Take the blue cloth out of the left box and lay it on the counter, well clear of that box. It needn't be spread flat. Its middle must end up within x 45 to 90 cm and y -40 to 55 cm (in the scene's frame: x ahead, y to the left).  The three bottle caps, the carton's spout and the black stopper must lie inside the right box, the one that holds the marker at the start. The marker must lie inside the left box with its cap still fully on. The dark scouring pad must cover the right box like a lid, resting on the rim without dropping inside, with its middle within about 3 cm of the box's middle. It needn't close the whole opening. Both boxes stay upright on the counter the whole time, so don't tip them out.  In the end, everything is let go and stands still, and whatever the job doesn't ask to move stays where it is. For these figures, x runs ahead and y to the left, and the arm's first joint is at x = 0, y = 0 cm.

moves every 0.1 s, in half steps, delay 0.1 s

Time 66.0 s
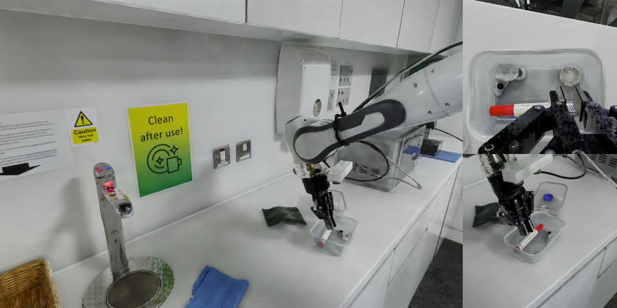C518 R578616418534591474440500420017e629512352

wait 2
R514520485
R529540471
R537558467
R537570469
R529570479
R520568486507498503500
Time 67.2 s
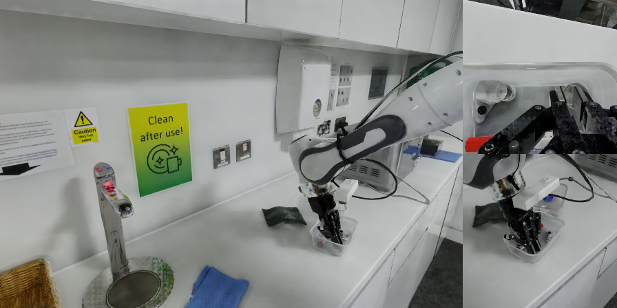C518 R582629413535589472440498420017e629513353

R505510503507498503500
R507510503507498503500
R508508501506498501500
R510502500
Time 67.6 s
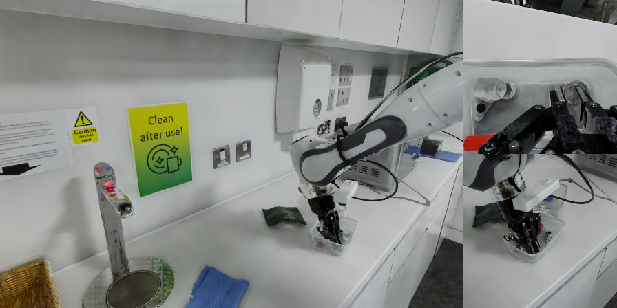C518 R582630414534590473440498420017e629513353

R510498500
R508498501
R506498501
R502500500
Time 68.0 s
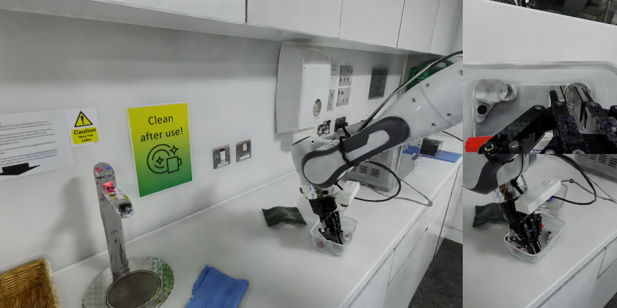C518 R583631413534591475440500420017e629512352

hold
hold
hold
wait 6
R498500500500500500483
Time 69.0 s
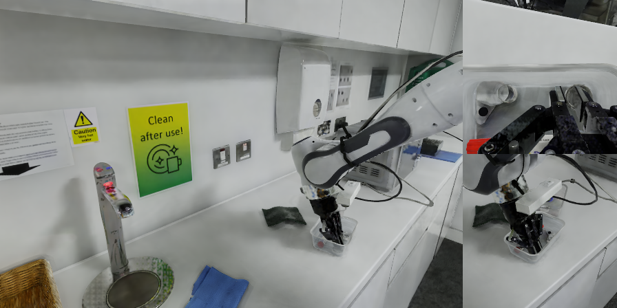C518 R583631413534591475440500420017e630512351

R498500502500500500483
R498500502500500500486
R498500502500502500495
hold
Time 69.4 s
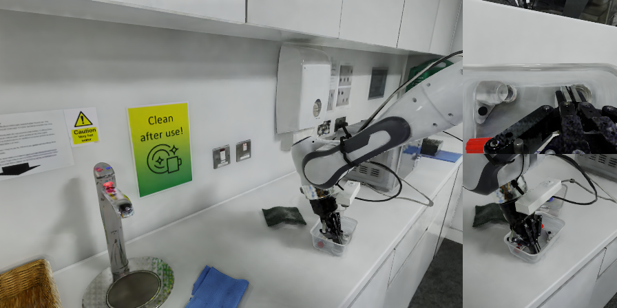C518 R583631413534591475440500420004e630512351

hold
hold
hold
R497466509
R496432515
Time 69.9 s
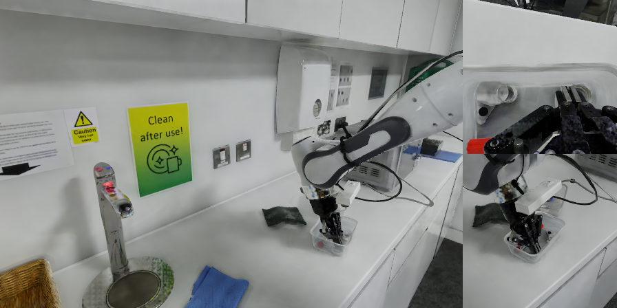C518 R583630414534591475440501420004e630512351

R501388532498498500497
R507354543
R516374556495470505497
R522406567493446507497
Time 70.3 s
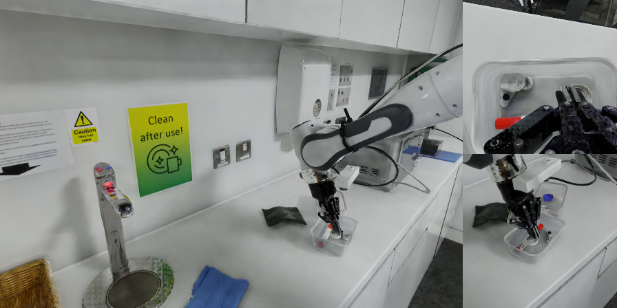C518 R583617420534591477440502420004e631511350

R530450578493428507497
R535478585493420507497
R535494596493418509497
R532500606496416511497
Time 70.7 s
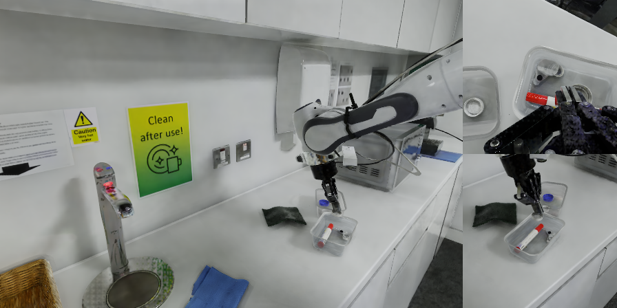C518 R586608432535593488469500405004e632510349

R531504610496414511497
R529504613496414513497
R529506609496414513497
R528510605498412511497
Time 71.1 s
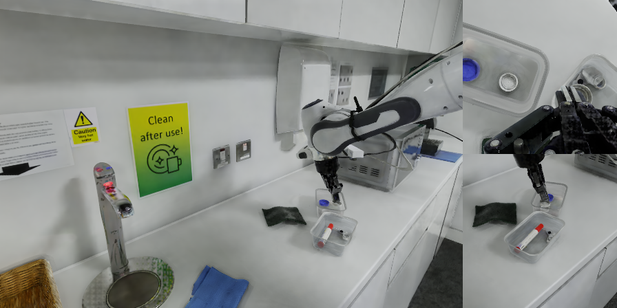C518 R592608450530595504516499401004e634511352

R524526591497420509497
R519542578497428509497
R511568553497452505497
R508588533498470502497
